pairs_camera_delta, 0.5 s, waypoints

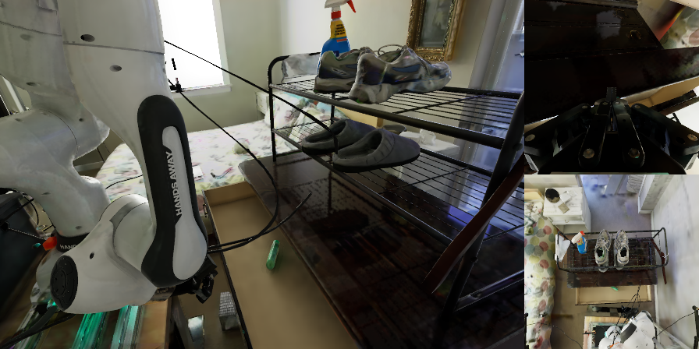R -125 248 631, 40 31 86, -61 -61 50, 0. Camera 444, -9 -90 -44

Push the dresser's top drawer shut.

position x=+64 y=+17 z=+27 rotation rx=-0.7 ry=-0.5 rz=+1.1 grip=+1
